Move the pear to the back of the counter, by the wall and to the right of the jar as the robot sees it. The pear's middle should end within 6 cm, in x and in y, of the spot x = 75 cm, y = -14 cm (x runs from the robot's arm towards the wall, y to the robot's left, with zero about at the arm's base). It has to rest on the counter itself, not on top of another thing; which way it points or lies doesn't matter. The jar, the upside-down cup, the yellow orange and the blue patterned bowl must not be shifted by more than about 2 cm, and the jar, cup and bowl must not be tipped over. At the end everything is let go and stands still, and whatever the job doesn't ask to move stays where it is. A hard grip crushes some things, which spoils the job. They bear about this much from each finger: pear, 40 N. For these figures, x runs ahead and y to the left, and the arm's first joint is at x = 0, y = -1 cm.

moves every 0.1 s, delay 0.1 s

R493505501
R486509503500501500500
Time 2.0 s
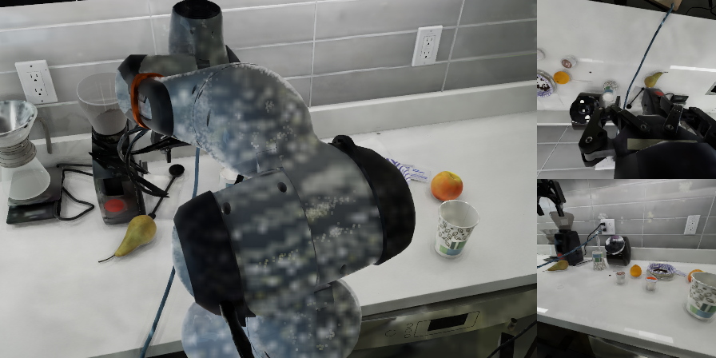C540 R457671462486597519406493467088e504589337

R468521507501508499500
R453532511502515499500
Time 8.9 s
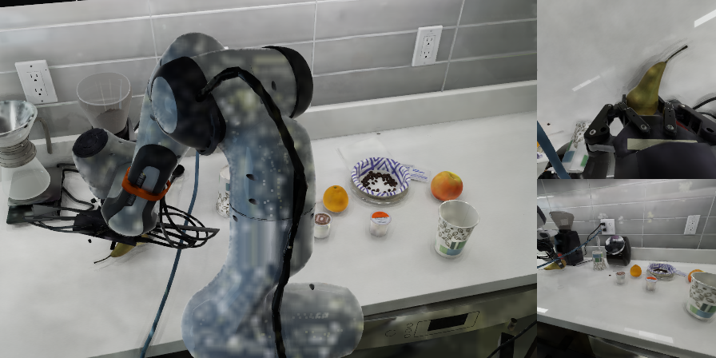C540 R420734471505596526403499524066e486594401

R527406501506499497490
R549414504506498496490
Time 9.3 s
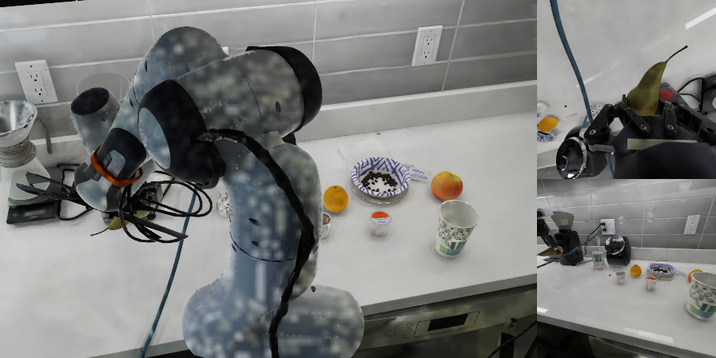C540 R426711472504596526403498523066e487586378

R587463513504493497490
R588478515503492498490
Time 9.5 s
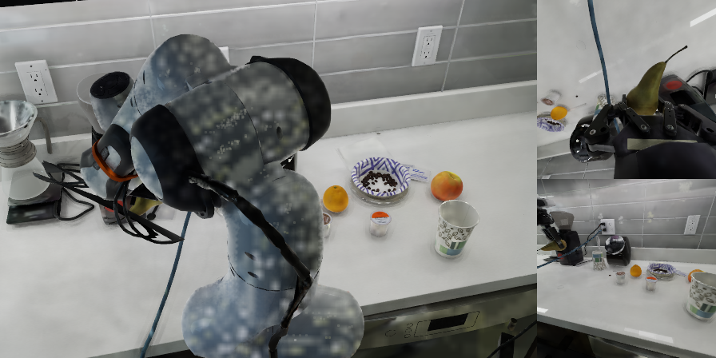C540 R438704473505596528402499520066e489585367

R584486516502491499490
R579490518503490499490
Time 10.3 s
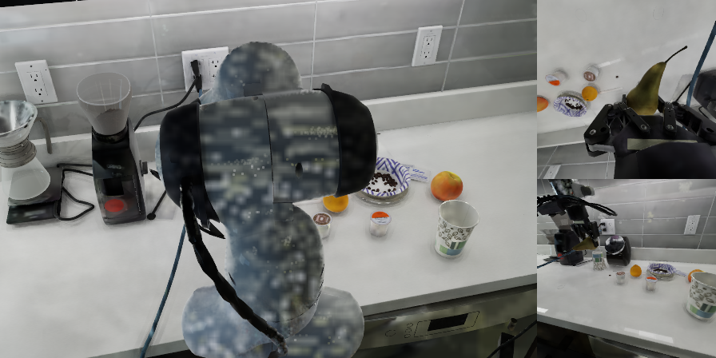C540 R490701482501596529400499504066e498584359

R581493527502490499490
R582494531502490498490
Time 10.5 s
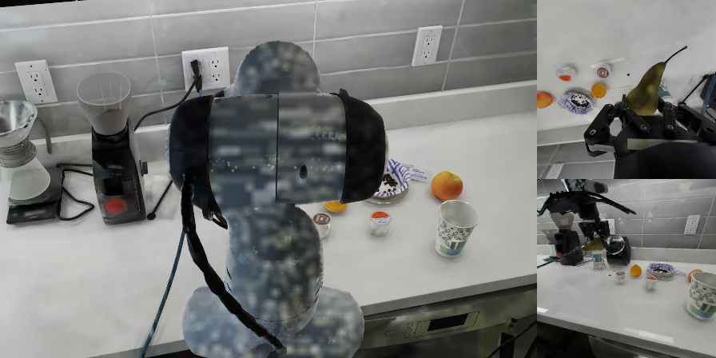C540 R502700483499595530400499499066e500584360

R584495534501490498490
R584496539501490498490
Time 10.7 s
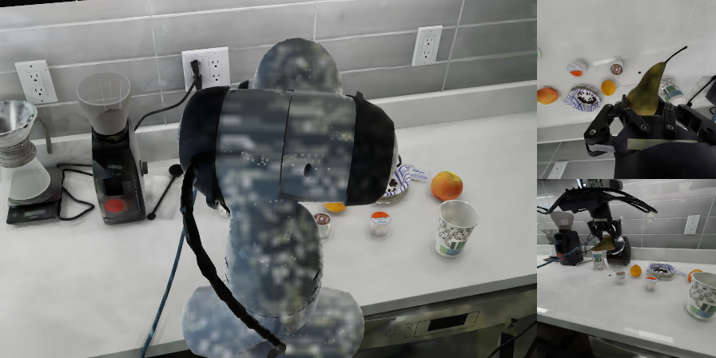C540 R514700485497595531400499495066e503584362

R584497544500490498490
R578499555499490498490
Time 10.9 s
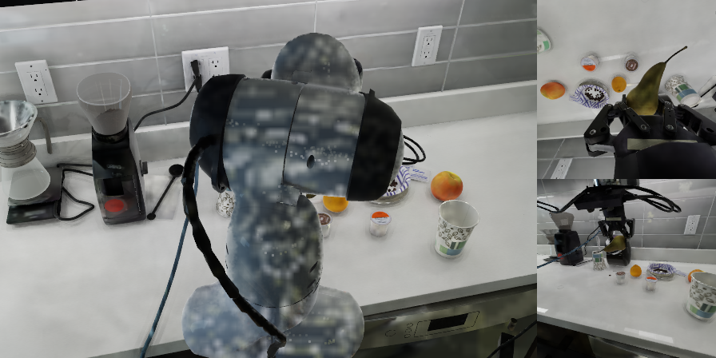C540 R527699488495595532400498490066e505584366

R573501565498491497490
R555505580498492497490
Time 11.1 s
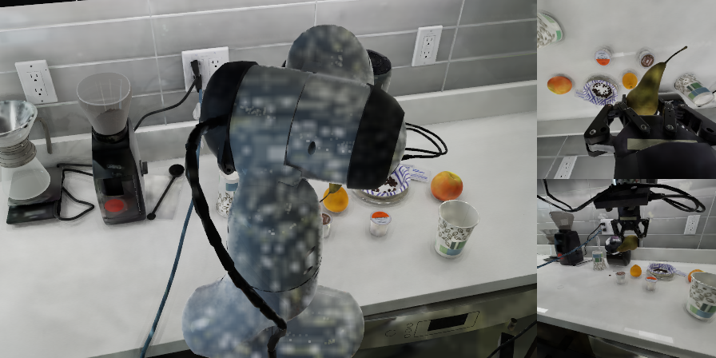C540 R538699493494594533401498486066e506585373

R540509592498494497490
R517513599497496497490
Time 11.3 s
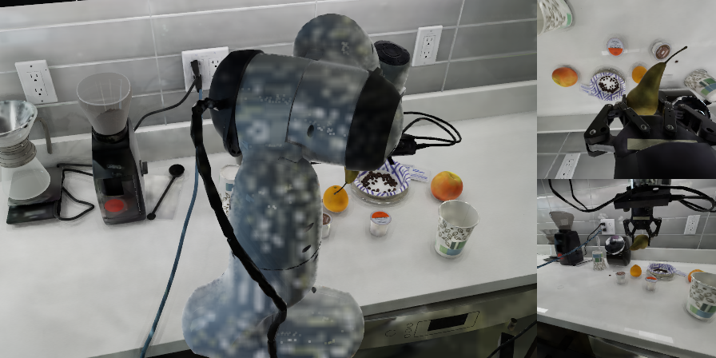C540 R545699502493594533401499484066e507587383

R501515602497497498490
R487515602498497498490
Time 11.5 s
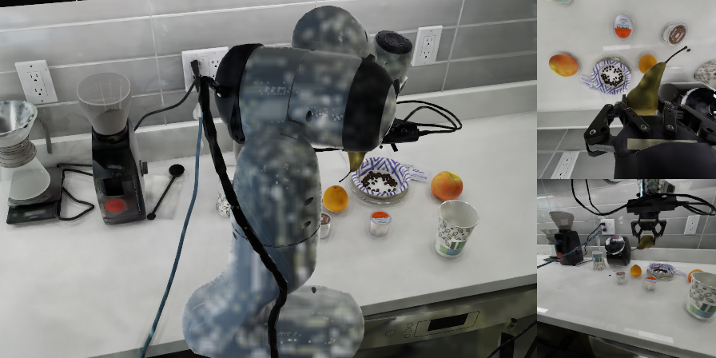C540 R547700514494594532402500482066e507590394

R480515601
R477522597
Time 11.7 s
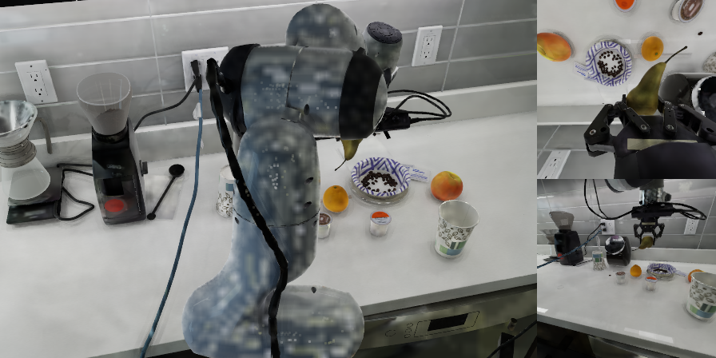C540 R544702527494595532402500480066e507595405

R478530593
R484547578
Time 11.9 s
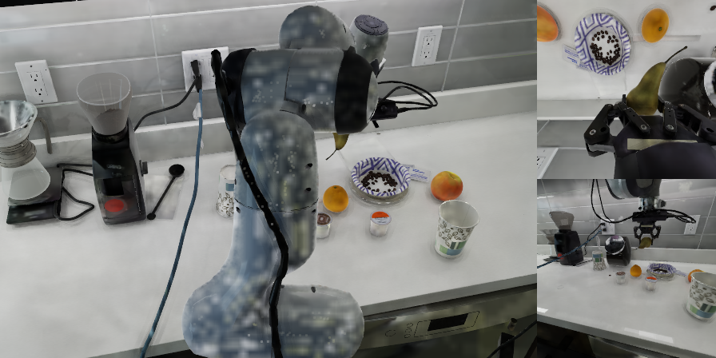C540 R540705539494595532402501479066e506601414

R489561564
R496563545
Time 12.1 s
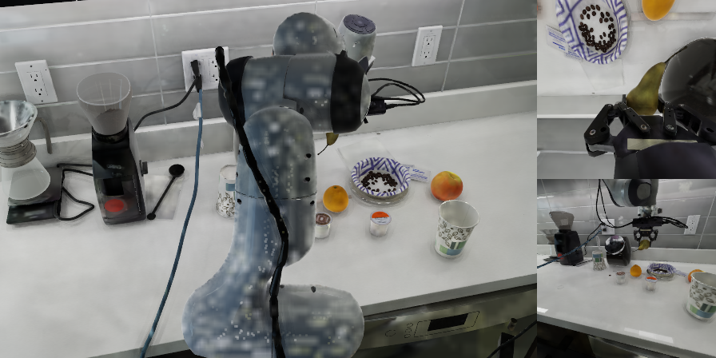C540 R536711548494595531402500479066e505608422

R502559533
R505546524
